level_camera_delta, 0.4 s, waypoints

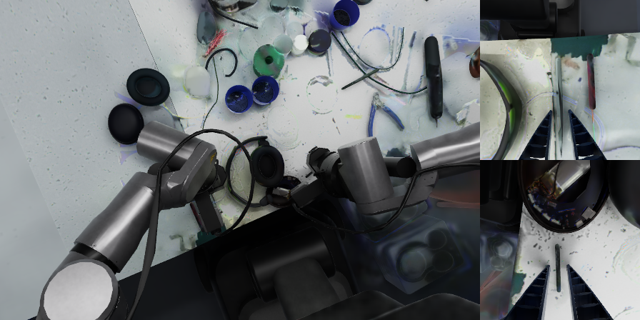R 258 830 -31, 0 100 0, -62 0 79, 23. L -21 828 -88, 16 92 -37, -92 0 -39, 22. Camera 843, 7 100 -1, 100 -7 0

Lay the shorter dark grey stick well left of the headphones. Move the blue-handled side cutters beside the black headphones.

R518442513499514498540 L523442503500488507509
